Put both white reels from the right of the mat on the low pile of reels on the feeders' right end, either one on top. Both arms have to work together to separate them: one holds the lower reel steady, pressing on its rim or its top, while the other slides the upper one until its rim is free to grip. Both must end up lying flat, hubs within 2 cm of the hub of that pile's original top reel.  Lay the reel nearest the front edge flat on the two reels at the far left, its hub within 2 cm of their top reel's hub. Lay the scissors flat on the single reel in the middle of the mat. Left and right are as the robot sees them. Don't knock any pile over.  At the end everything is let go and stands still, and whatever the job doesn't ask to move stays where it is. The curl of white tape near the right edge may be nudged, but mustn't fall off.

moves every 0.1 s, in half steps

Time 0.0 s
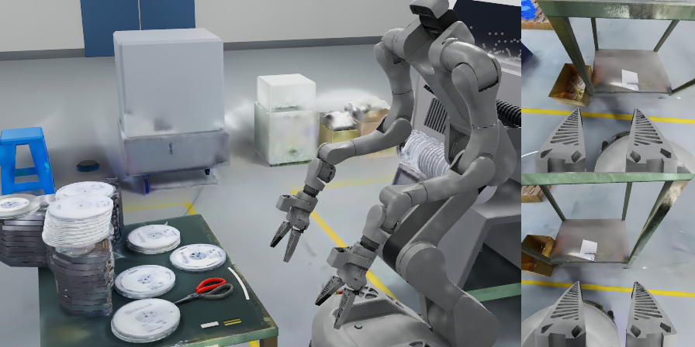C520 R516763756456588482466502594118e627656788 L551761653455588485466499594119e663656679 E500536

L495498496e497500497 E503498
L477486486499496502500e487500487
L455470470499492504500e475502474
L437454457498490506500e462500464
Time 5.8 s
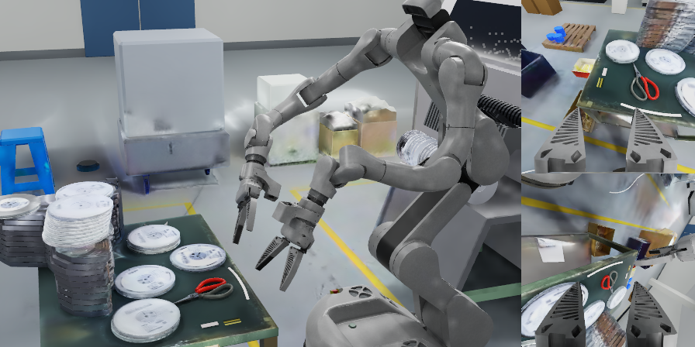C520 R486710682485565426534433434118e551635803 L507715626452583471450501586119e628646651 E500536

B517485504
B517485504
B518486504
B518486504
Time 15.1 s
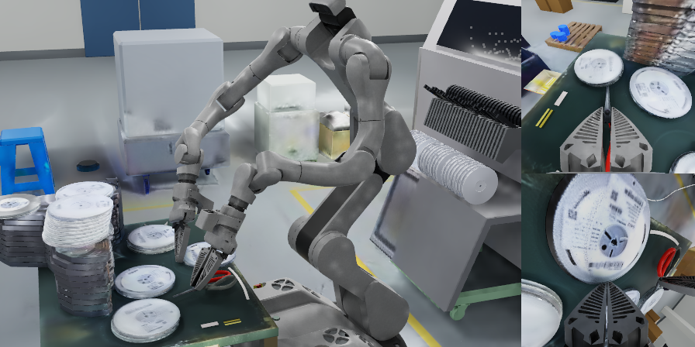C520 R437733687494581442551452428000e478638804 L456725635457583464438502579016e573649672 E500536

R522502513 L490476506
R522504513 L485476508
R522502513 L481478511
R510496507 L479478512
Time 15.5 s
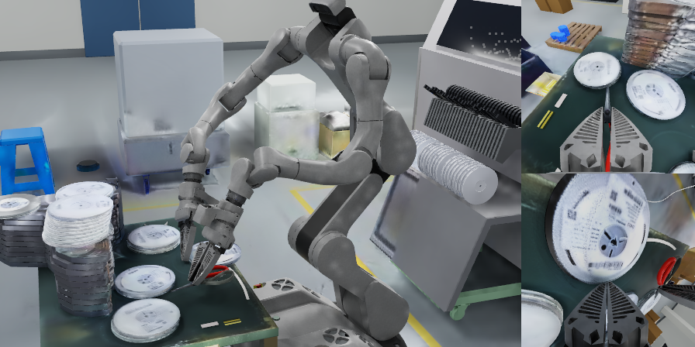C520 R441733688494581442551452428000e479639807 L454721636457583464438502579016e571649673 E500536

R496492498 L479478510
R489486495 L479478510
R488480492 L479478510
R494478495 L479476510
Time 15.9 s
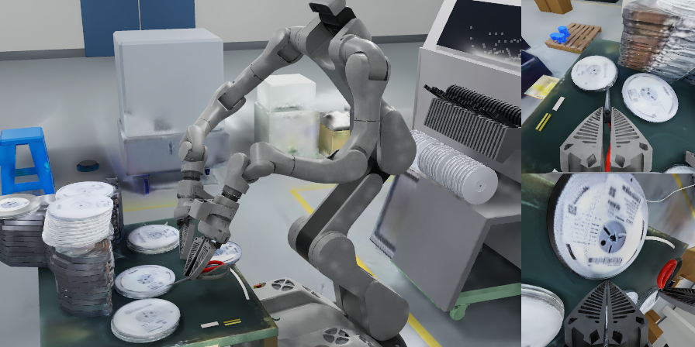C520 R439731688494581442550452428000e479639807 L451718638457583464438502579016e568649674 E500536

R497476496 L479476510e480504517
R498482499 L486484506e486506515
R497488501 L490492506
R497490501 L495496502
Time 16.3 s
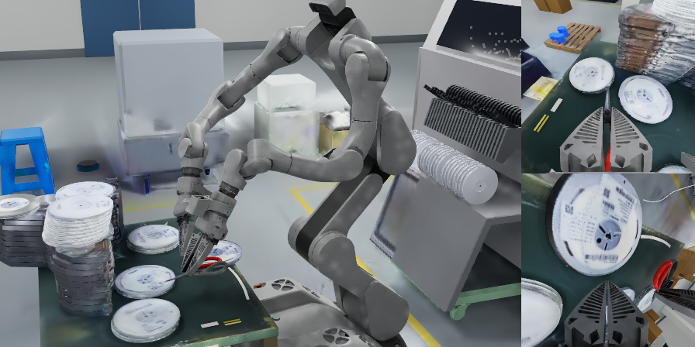C520 R440728688494581442550452428000e478638808 L449716639457583465438501579016e566649676 E500536

R497490501 L496494498
R497490501 L496494498
R497492501 L496496498
R497492501 L499498497
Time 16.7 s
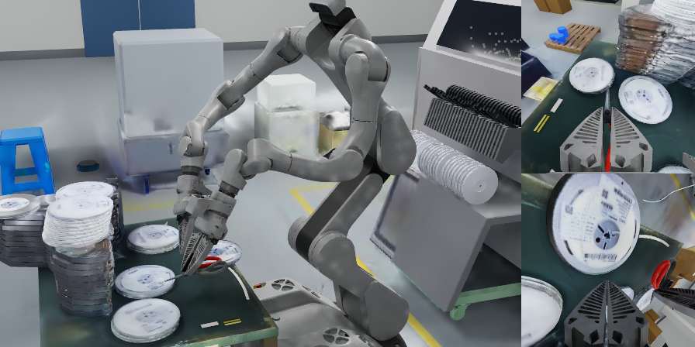C520 R440727688494581442550452428000e478638808 L449716639456583465439501579016e566649677 E500536

R497492501 L498498499
R498492499
R497492501
R497492501
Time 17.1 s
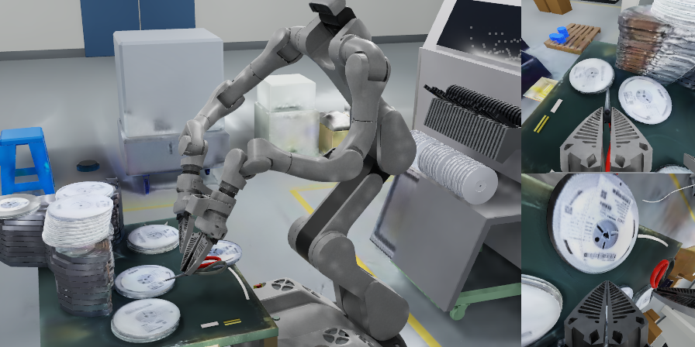C520 R440726687494581442550452428000e478638808 L449715639456583465439501579016e566649676 E500536

R497492501
R500492500
R499492502
R497492501
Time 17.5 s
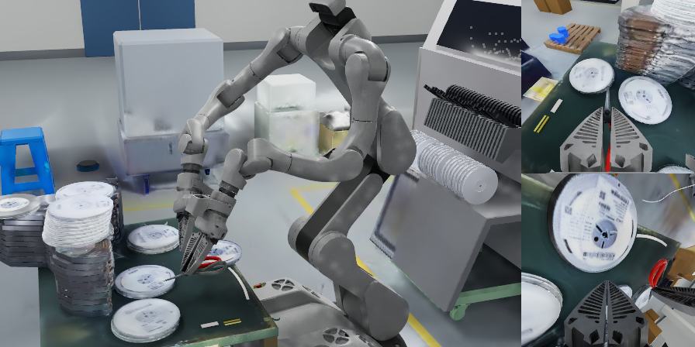C520 R440725687494581442550452428000e477638808 L449715639456583465439501579016e566649676 E500536

R497494501
R497496501
hold
hold
hold
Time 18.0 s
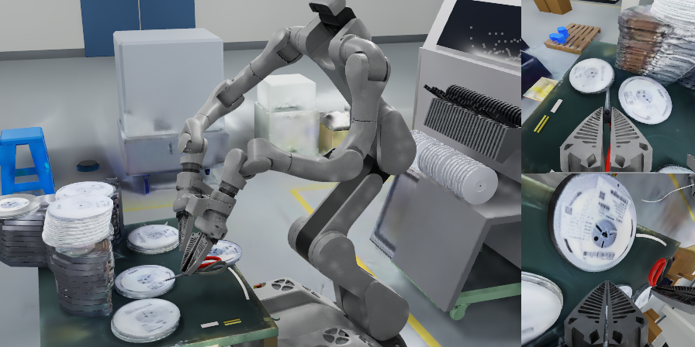C520 R439724688494581442550452428000e477638809 L449715639456583465439501579016e566649676 E500536

hold
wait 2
R496498498495506497500e507506508
R481492497484524487500e521518524
R455490509471546477500e540530545
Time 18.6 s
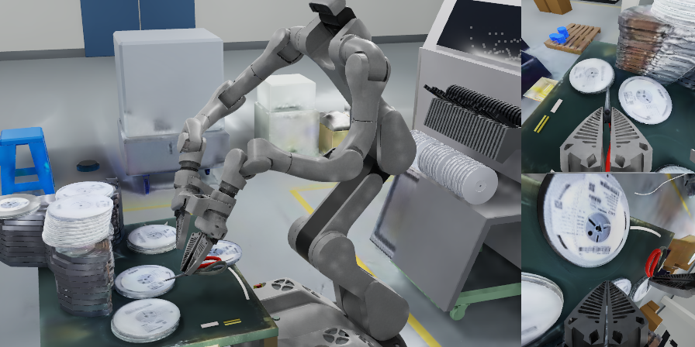C520 R435721686491576436538443427000e480639812 L449715639456583465439501579016e566649676 E500536

R419496542465564471500e558538563
R382508593464576473500e572538579
R357522648467582477500e580530587
R352536697475582483500e580520587
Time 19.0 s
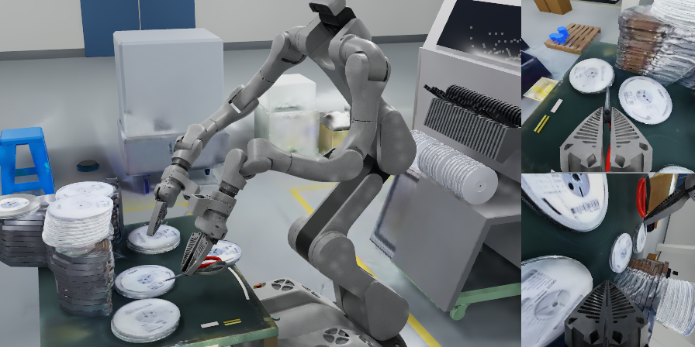C520 R408718706464560429490421439000e492645826 L449715639456583465438501579016e566649676 E500536

R370540719485576490500e572510580
R409538696492558494500e557502564
R450528631497536496500e536500540
R487518558499514497500e516500517
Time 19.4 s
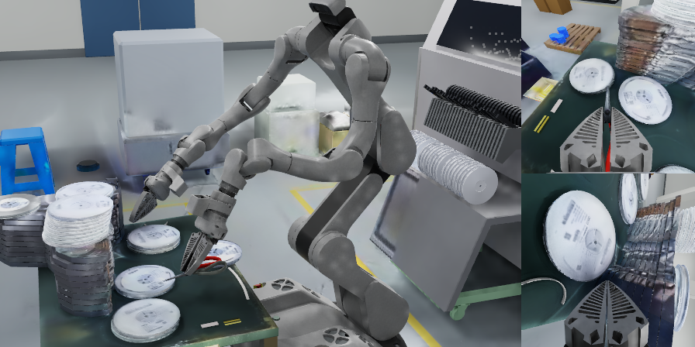C520 R390722738443558441467419452000e502646837 L449715639456583465439501579016e566649677 E500536

R500508513
R501504503
R502504501
R502504501
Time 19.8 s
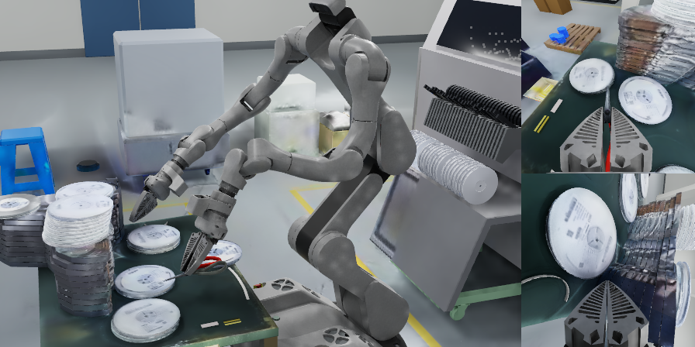C520 R390722739443558442467419452000e502646837 L449715639456583465439501579016e565649677 E500536

R502504501
R503504499
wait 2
L492504503e493500501
L469512509502494501490e471496504
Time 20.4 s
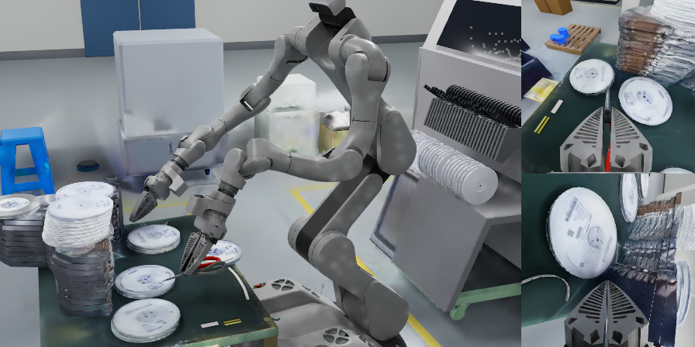C520 R390722739443558442466419452000e502646837 L447716639456583464438501578016e563649677 E500536

L440524522506490501490e442490509
L418528530506488501490e418480513
L404524539506488501490e405472515
L401516542502490501490e400462517
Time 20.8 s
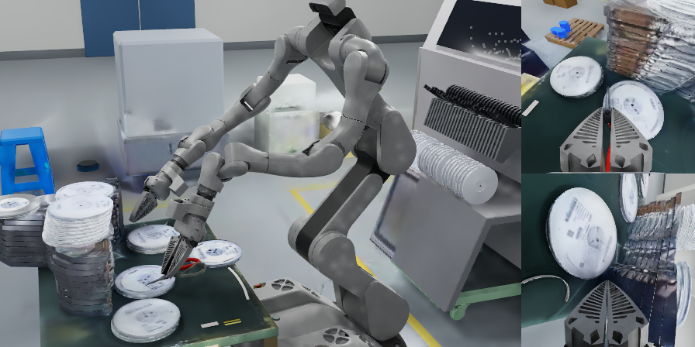C520 R390722739443558442466419452000e502646837 L432721646459584464432498573016e549645679 E500536

L407504543498492499490e403456519
L420496538496494500490e413454517
L438490530496494500490e435460514
L465492516e459474511
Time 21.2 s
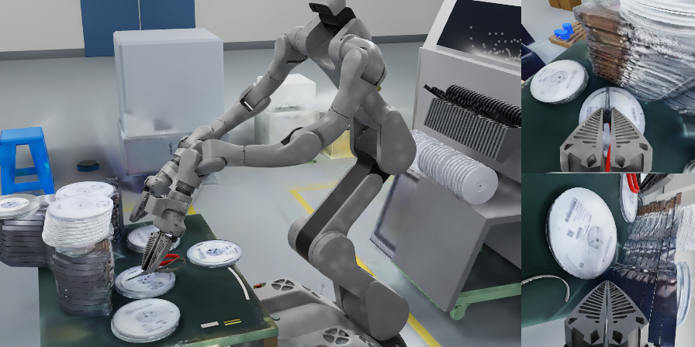C520 R390722739443558442466419452000e502646837 L418721653461583460429500570016e534637682 E500536

L483496507e482488504
L497500501
hold
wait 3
L500510500
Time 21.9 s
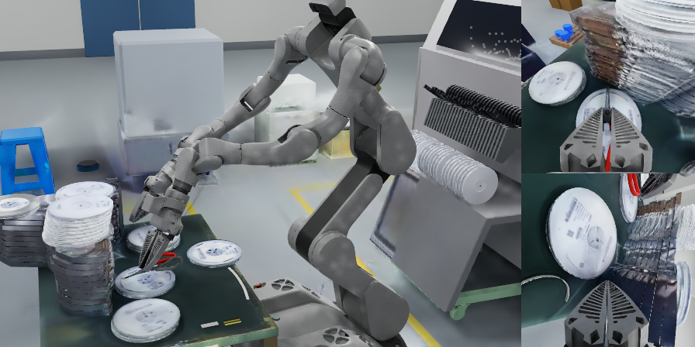C520 R390722739443558442466419453000e502646837 L416721653461583460429501570016e532636683 E500536

L500518500
L502522501
L500520500
L500518500
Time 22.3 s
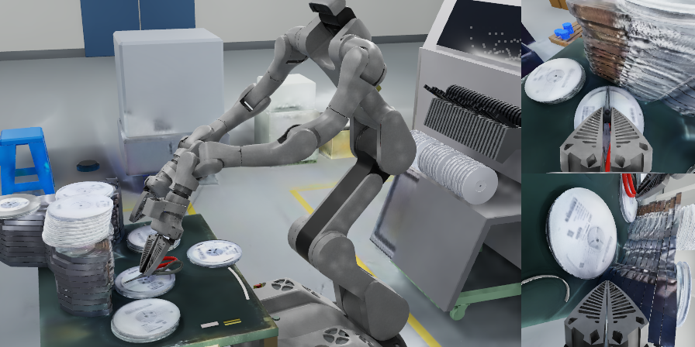C520 R390722739443558442466419453000e502646837 L416724653461583460429501570016e531636683 E500536

L500516500
L500514500
L498510499
L497506501498500499525
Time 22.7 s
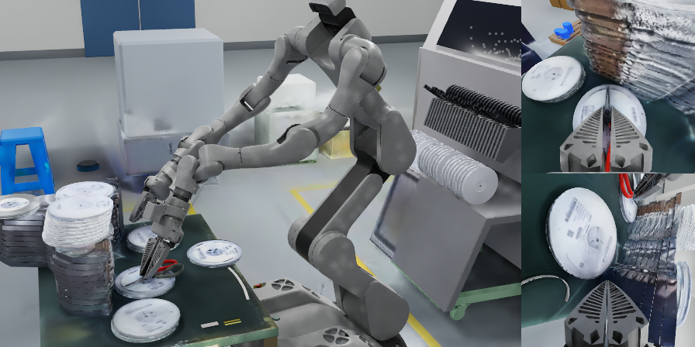C520 R390722739443558442466419453000e502646837 L417727653462583459428501570017e531635683 E500536

L499502502498500499525e500504509
L499502502500500500521e503506508
L501506507502502501505
L502504505
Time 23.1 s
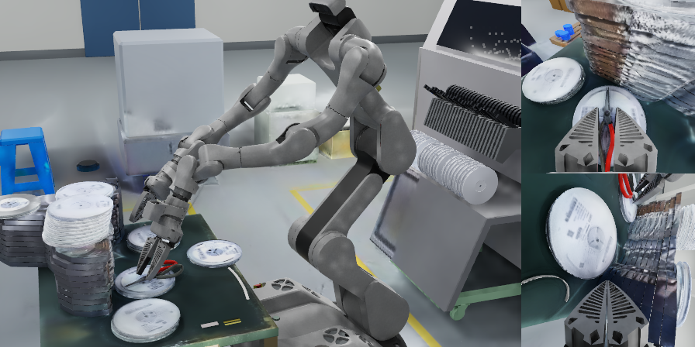C520 R390722739443558442466419453000e502646837 L416726653461582459429501570038e530635684 E500536

L503504504
hold
hold
hold
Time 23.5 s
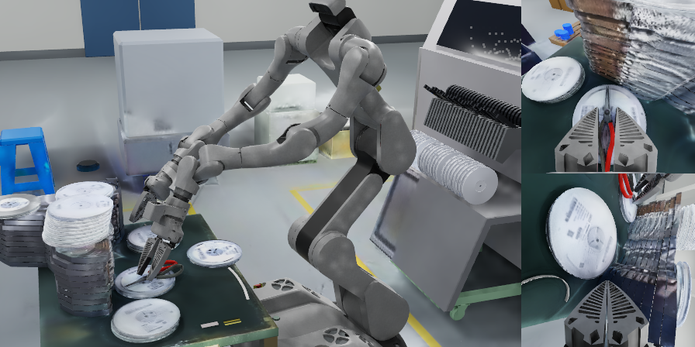C520 R390722739443558442466419453000e502646837 L416727653461583459429501570039e531636684 E500536

L500490500
L498482499
L501478498
L502478501
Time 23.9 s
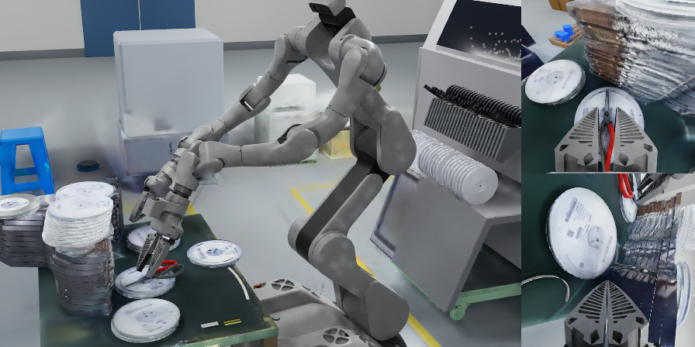C520 R390722739443558442466419453000e502646837 L416723653461582459429501570039e532636684 E500536

L501480503
L503480504
L504480504
L506480505
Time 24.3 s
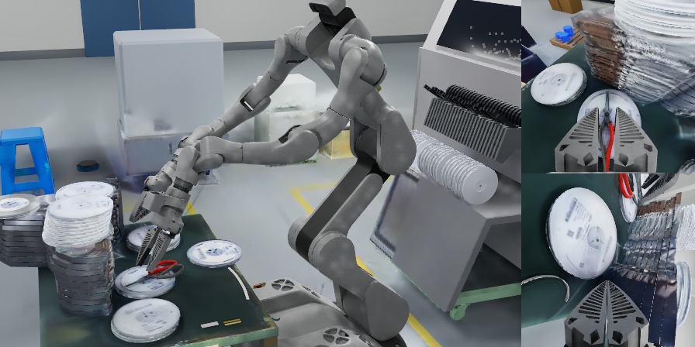C520 R390722739443558442466419453000e502646837 L417719653461582459429501570039e533637685 E500536

L504490504
Le499504511
Le497502510
hold
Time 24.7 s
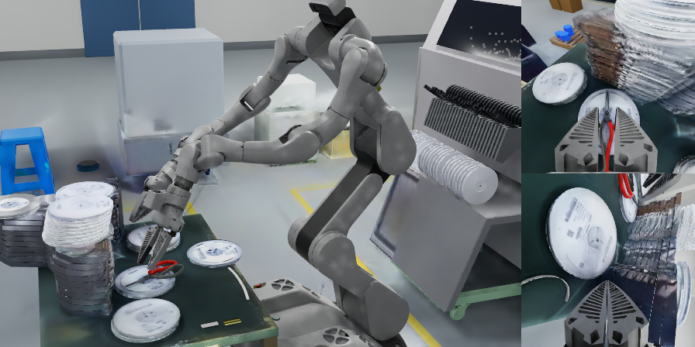C520 R390722739443558442466419453000e502646837 L417718654461583459429501570039e533638686 E500536

hold
hold
hold
L504502491496500498500e500500500
L518506469488500496500e506504496
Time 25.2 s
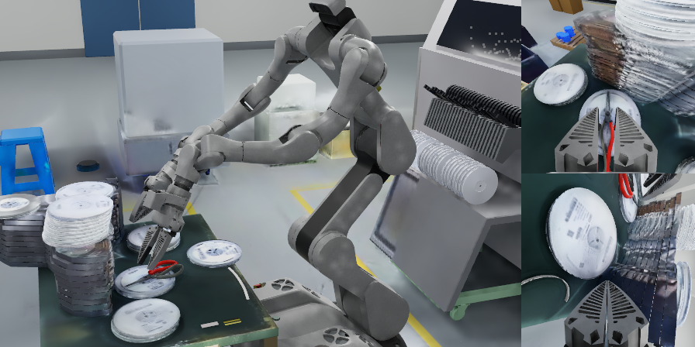C520 R390722739443558442466419453000e502646837 L418718653461582458429503570039e534639686 E500536

L538512443477502493500e518512491
L557514412467502490500e531518487
L573512394458504486500e540522482
L581506386448508483500e548524479
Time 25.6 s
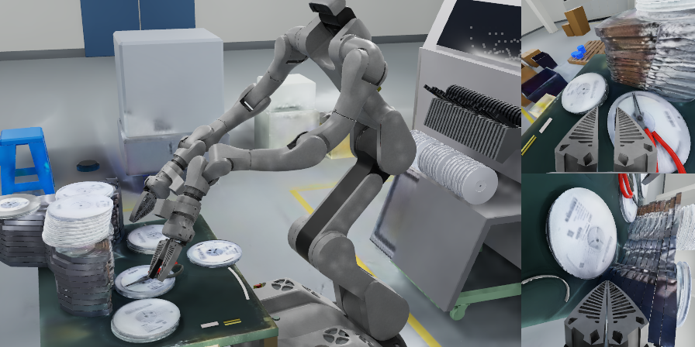C520 R390722739443558442466419453000e502646837 L429720636466571438433528569039e540642683 E500536

L587494389442512482500e560526479
L587484398438518480500e570528477
L580474419436524479500e577526476
L572470451435530479500e583524477
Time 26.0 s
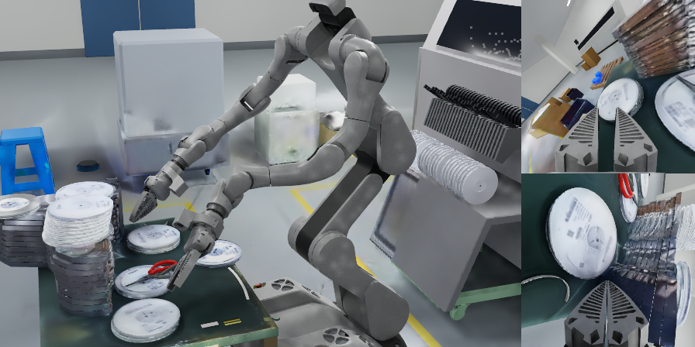C520 R390722739443558442466419453000e502646837 L444714618462542417449565556039e553647679 E500536

L563470487435538479500e588520477
L555478525439544479500e592514477
L549488563443550480500e594508478
L548502600447554480500e593502479
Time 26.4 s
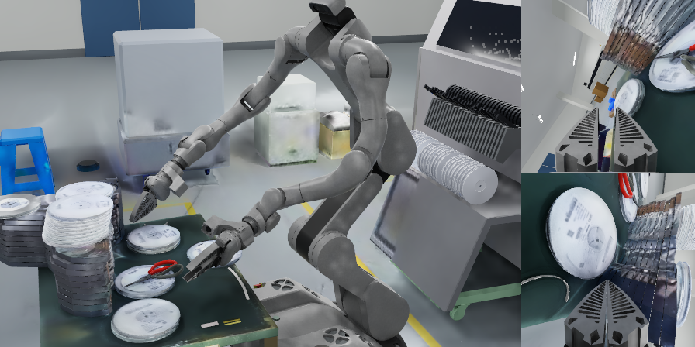C520 R390722739443558442466419453000e502646837 L453709627438511423476591533039e571649675 E500536

L555520632454556479500e592496481
L565532656463558479500e589492482
L578542671470558480500e586486480
L593548676476558481500e578482483
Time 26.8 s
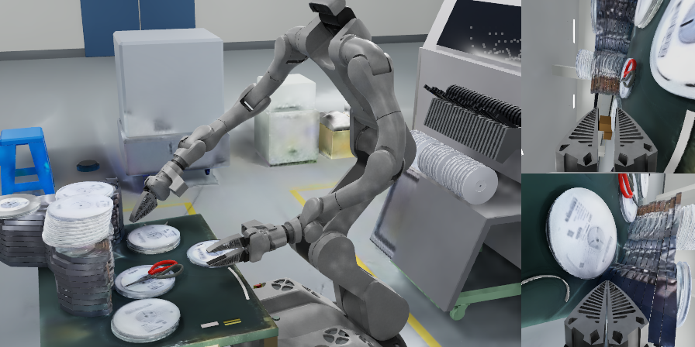C520 R390722739443558442466419453000e502646837 L466714660412504453498599512039e588648672 E500536

L602546672483554485500e571478484
L606542658489548486500e561478486
L602534640493540487500e551480487
L591526613496532489500e540482491
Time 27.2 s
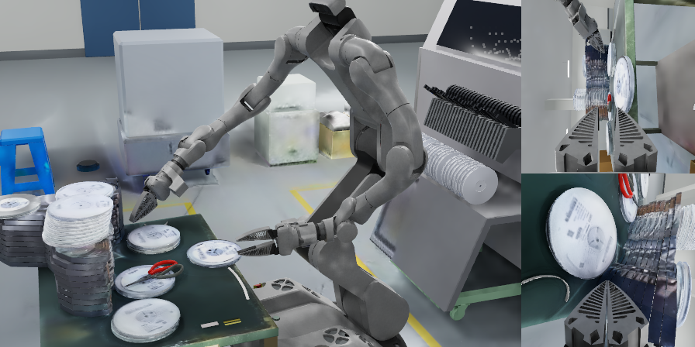C520 R390722739443558442466419453000e502646837 L487721691402510483510600503039e599644669 E500536

L571518582497524492500e529486492
L543510548498514495500e516490495
L517506520501506498500e508496497
L504502504
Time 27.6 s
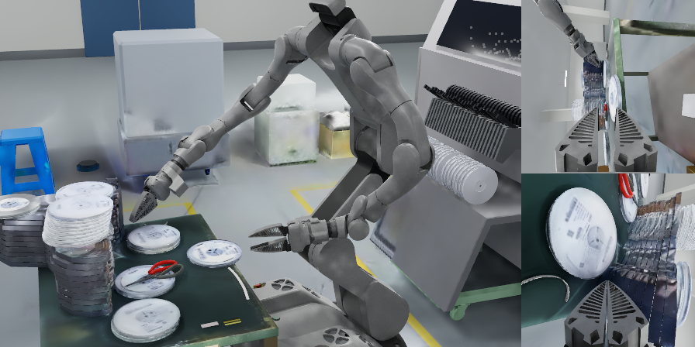C520 R390723739443558442466419453000e502646837 L494723700401513492513599501039e603642669 E500536

hold
hold
hold
hold
hold
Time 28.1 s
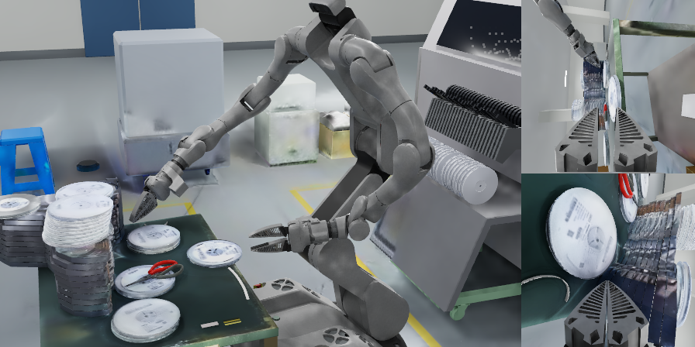C520 R390723739443558442466419453000e502646837 L494723700401513492513599501039e602642669 E500536

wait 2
L494506499500500500511
L487514498500500500511
L483516498500500500507
L483516498
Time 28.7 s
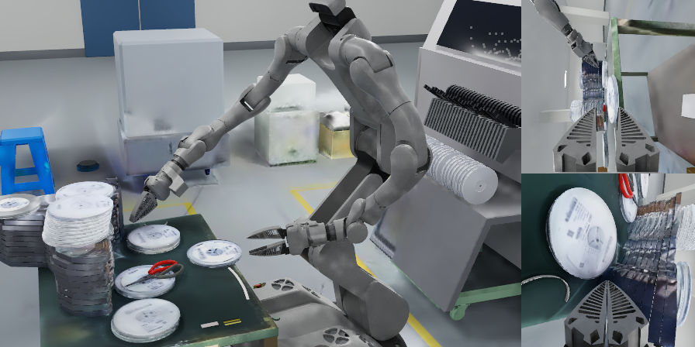C520 R390723739443558442466419453000e502646837 L492726700401513493513599501048e601644670 E500536

L485518499e499512520
L485518499e501512521
L491524504
L487520504
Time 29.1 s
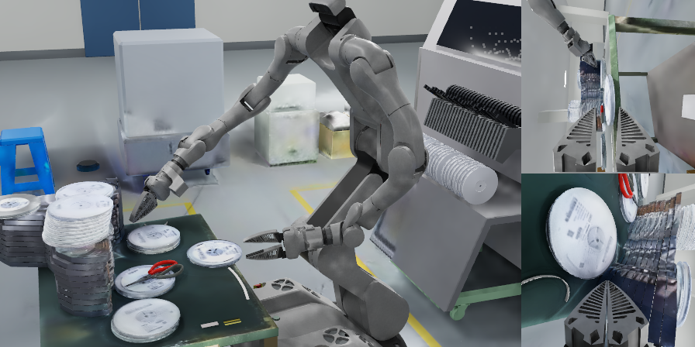C520 R390723739443558442466419453000e502646837 L490729700401513493513599501048e600646673 E500536

L480510499
L479506498
L477504497
L476502499e500506509
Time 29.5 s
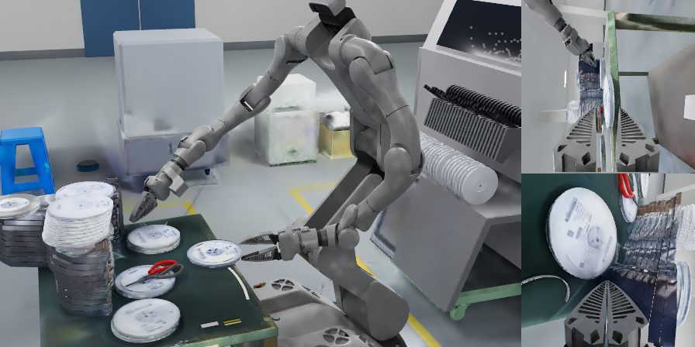C520 R390723739443558442466419453000e502646837 L485729699401512493512599501048e598647674 E500536

L476502499e501506512
L482506504
L480504504
L474502498
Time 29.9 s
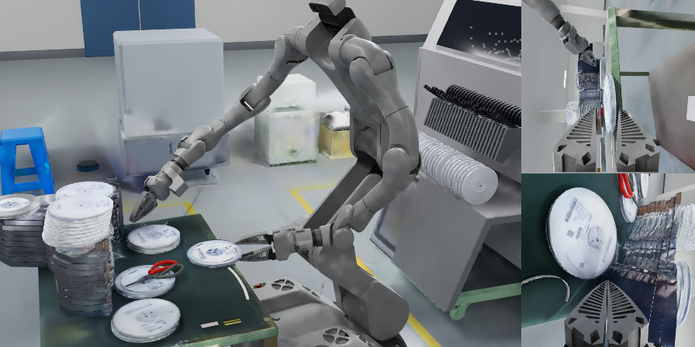C520 R390723739443558442466419453000e502646837 L481730699401513493513599501048e597648675 E500536

L483496498500500500460
L492492498500500500460
L496488500500500500470
L498488499500500500488
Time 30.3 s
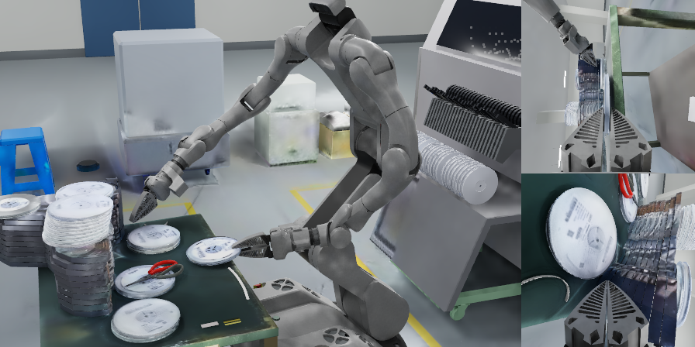C520 R390723739443558442466419453000e502646837 L480729700401513493513599501013e597648674 E500536

L499488497500500500488e516498504
L499490497498500499488e516498504
L503486508502500501490
L501476507500500504490
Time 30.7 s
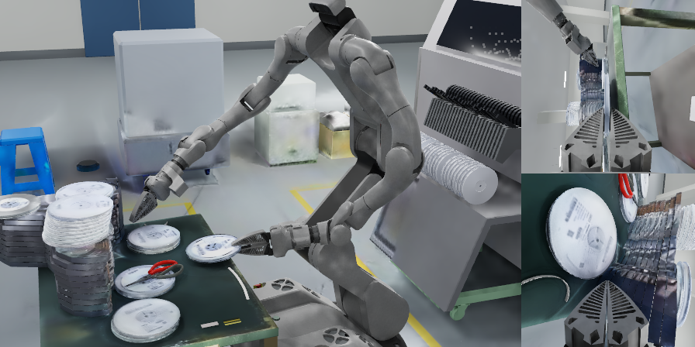C520 R390723739443558442466419453000e502646837 L480726699401512493512599501013e600647674 E500536

L500474500
L499472497500498504490
L499472497
L498472499500500504490
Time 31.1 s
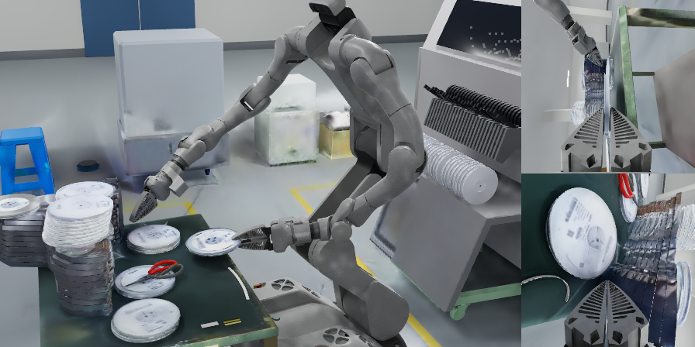C520 R390723739443558442466419453000e502646837 L480721700401510493510600501013e602645673 E500536

L499472497
L499472497500500504490
L498472499499500506490
L498472499
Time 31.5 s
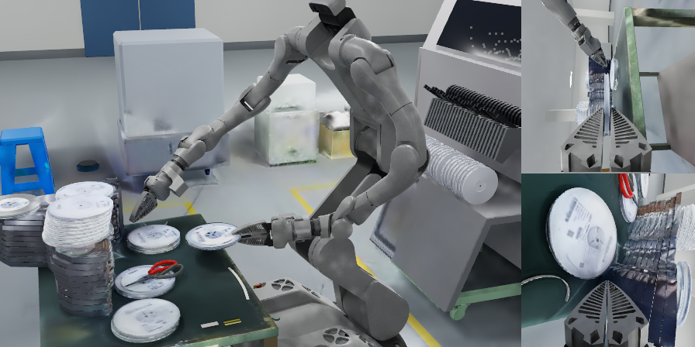C520 R390723739443558442466419453000e502646837 L480716700400507493507600501013e603644672 E500536

L499482497e512498504
L499492497e510500507
L502502505
L500500504
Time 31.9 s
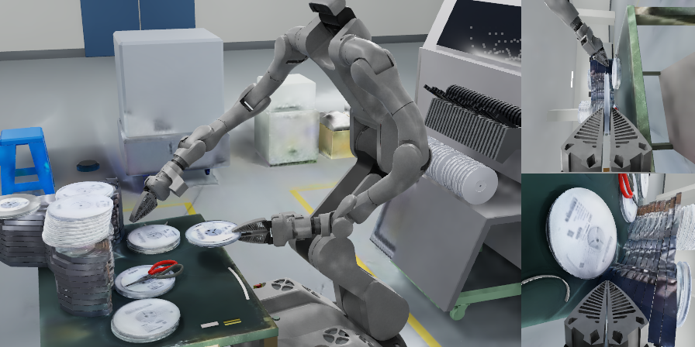C520 R390723739443558442466419453000e502646837 L480715699400506493506600500013e604644672 E500536

hold
hold
L479500476497496501490e489506504
L427504405490486502490e464514504
L370504312484472501490e433524504
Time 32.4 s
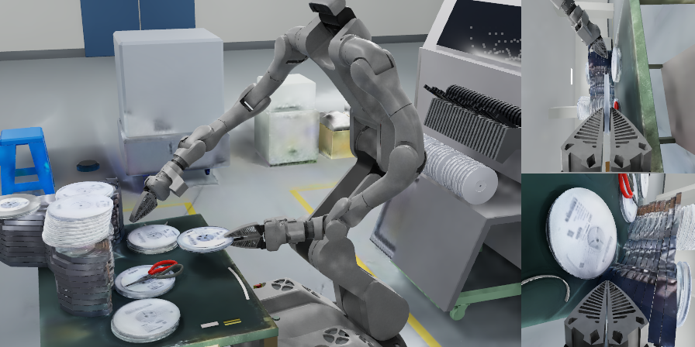C520 R390723739443558442466419453000e502646837 L471716685401506485506600496013e600645673 E500536

L341492237487458500490e406526504
L350482206495450497490e393522504
L383484216506448496490e388514504
L421496264517452497490e394508507
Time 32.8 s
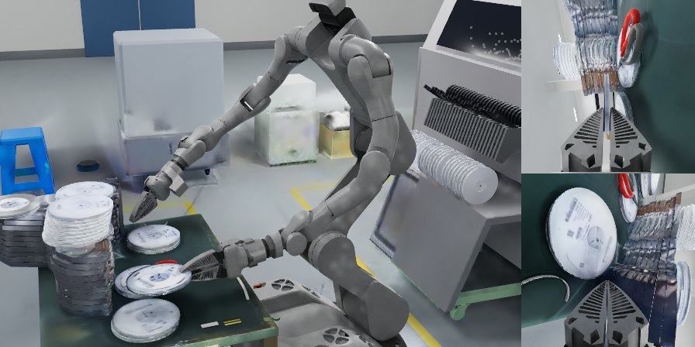C520 R390723739443558442466419453000e502646837 L447714633411507455510599495013e583649673 E500536

L450510336521464497490e413502508
L469510415517480497490e444498505
L482504473509492500490e474498503
L493500496
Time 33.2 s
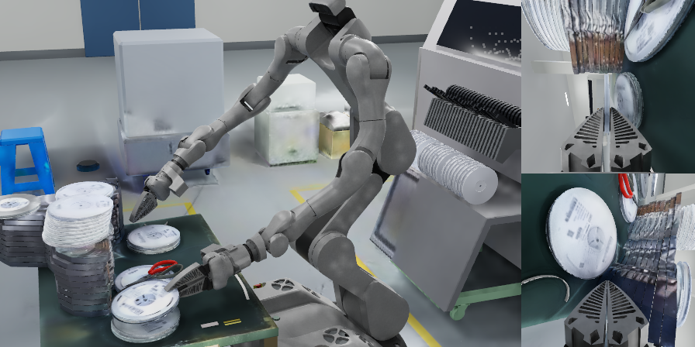C520 R390723739443558442466419453000e502646837 L440715611420515442512599508013e571649674 E500536

hold
hold
hold
L501510498501500498490
L501520498
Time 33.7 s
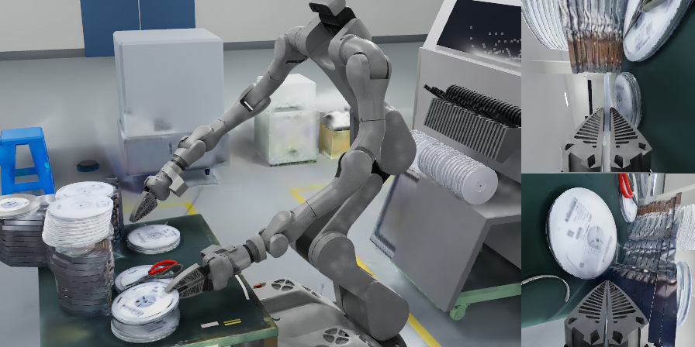C520 R390723739443558442466419453000e502646837 L440717610420515441513599508013e571649674 E500536

L498526499504500497490
L497526501504500496490
L496516503508500488528
L499510502513500482528
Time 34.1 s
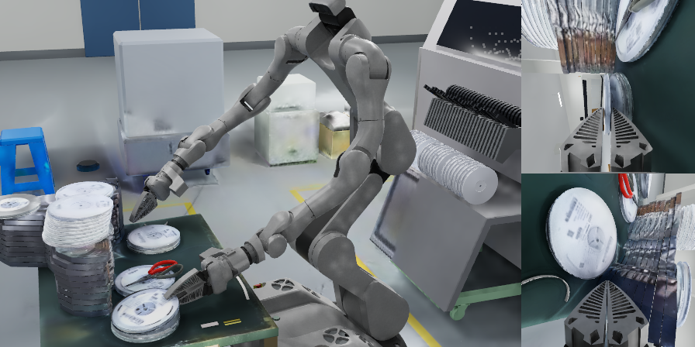C520 R390723739443558442466419453000e502646837 L439721611421523443519597514026e570649674 E500536

L501496498513500482523
L504496496512500481505
L503496495512500481500
L501496494512500481500
